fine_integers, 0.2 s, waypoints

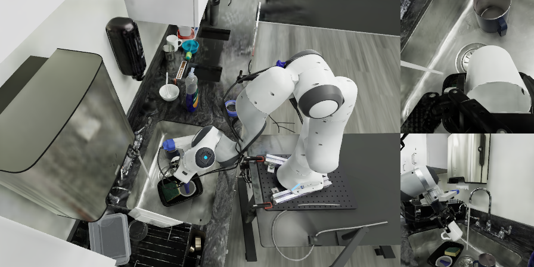R 553 -35 82, 32 -38 -87, -93 -31 -21, 72. Camera 469 470 1081, -1 -56 -83, -100 2 0
55283,-3545,8236,23350,-17775,7632,7182

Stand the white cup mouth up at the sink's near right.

56358,-6426,7817,23639,-19482,6272,3214
